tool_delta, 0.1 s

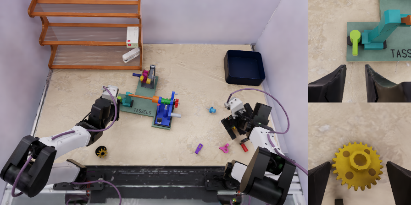R 390 932 403, -11 78 61, 82 -27 50, 89. L -168 893 467, 18 51 84, 98 -1 -21, 31. Camera 966, 1 88 48, 100 -1 0

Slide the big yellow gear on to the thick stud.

R501499500502499504501 L500500500500500500501
